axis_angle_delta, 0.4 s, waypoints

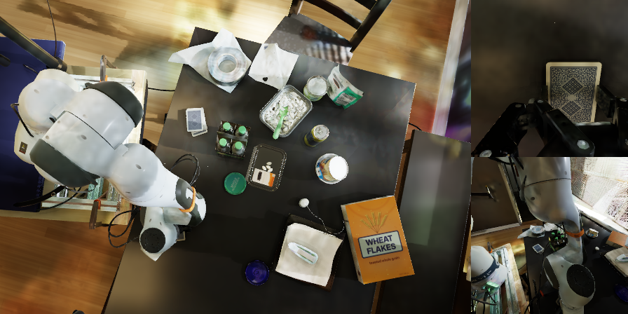R 292 -303 11, -1 0 -100, 98 21 -1, 62. Camera 511 -173 1207, -1 13 -99, 100 8 0

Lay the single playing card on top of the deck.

position: 0.5 4.5 9.9; rotation: 0.31 -0.69 -0.66 1.0; gripper: 5.2
